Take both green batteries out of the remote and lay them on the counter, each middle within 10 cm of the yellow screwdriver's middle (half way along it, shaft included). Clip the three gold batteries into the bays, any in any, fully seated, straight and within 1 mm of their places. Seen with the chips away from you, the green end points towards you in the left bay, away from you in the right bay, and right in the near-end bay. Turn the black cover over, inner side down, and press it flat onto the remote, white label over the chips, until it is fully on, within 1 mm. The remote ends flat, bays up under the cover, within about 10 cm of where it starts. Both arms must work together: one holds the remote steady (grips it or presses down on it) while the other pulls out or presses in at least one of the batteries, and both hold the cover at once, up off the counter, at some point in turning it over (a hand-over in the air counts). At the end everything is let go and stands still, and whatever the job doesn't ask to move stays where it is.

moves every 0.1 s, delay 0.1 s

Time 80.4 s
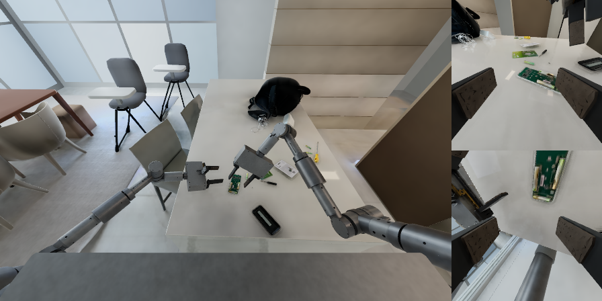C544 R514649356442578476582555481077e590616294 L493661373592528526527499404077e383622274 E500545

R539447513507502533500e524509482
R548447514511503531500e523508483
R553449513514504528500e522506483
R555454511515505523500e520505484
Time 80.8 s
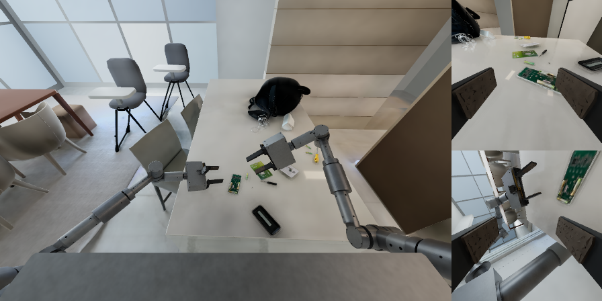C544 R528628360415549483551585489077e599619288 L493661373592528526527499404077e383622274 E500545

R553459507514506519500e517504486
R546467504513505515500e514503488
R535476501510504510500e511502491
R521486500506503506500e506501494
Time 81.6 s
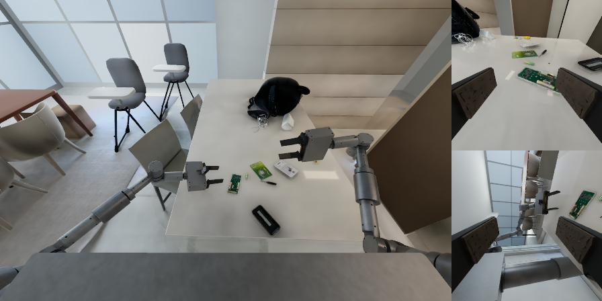C544 R555607364402519501519598510077e608621281 L493661373592528526527499404077e384622274 E500545

hold
L508499497500502500500e503500503
L531495486500508501500e510498514
L559492470501516502500e519495528
L580486455502524504500e529490541
L589487440503530507500e539484550
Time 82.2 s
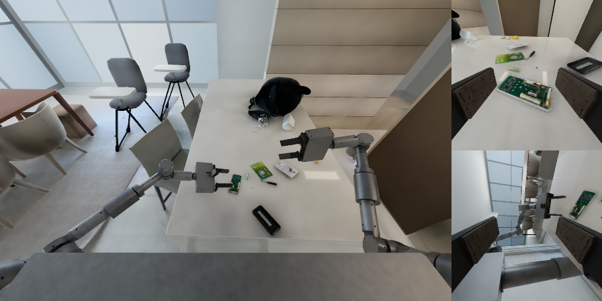C544 R555607364402519501519598510077e608621281 L510660364594531510511500401077e390620282 E500545

L587490430505533511500e547476555
L574497424508535515500e553469554
L556506427512535519500e557461551
L536514439514533523500e560454545
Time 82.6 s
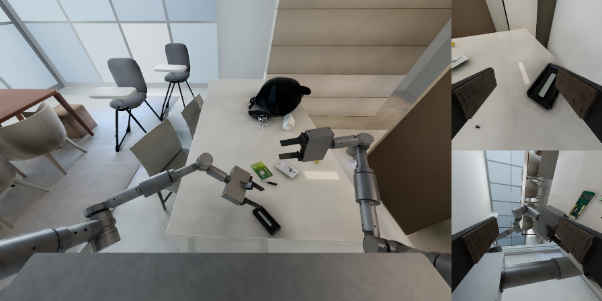C544 R555607364402519501519598510077e608621281 L543659334582549469462505408077e409610302 E500545

L516519457517530525500e560450537
L501518479520526526500e557449527
L491515499522520525500e551451518
L487509514522516522500e543456511
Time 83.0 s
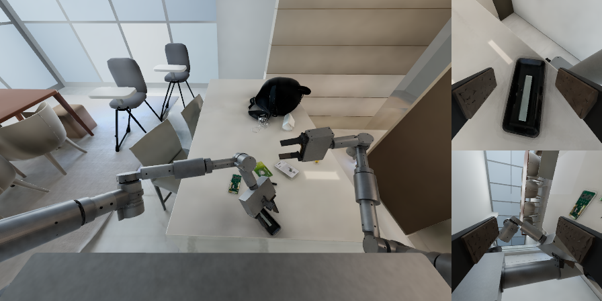C544 R555607364402519501519598510077e608621281 L548667319541582460427503432077e432590317 E500545

L487503521519512518500e536463505
L490498522515507513500e527472502
L494497515509504508500e515483500
L498498506504501503500e506493500
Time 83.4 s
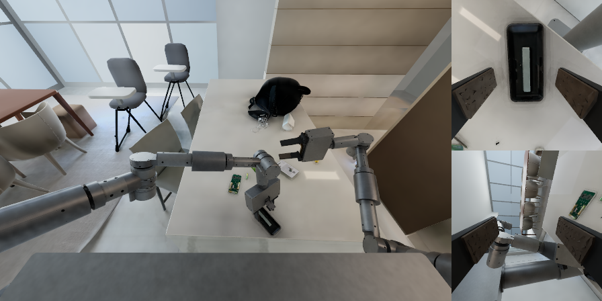C544 R555607364402519501519598510077e608621281 L543668325516596476417500444077e445577319 E500545

hold
hold
hold
hold
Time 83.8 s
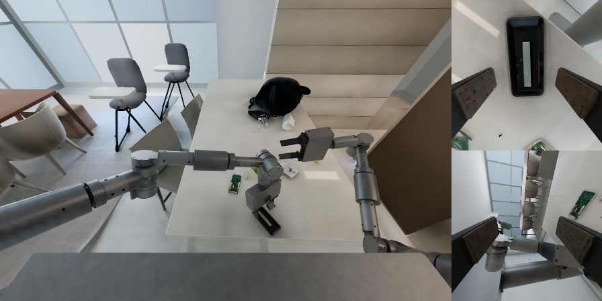C544 R555607364402519501519598510077e608621281 L542668327512597480417499445077e447575319 E500545

hold
L498505502
L497511503499499500500
L496513503499498500500
L496514504500498500500
L497511503500498500500
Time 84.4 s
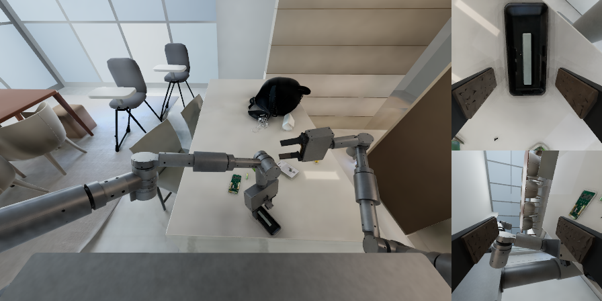C544 R555607364402519501519598510077e608621281 L541672328513597480418499443077e447576318 E500545

L498511501
L498512499
L499507499
L500502500500500500472e501496502
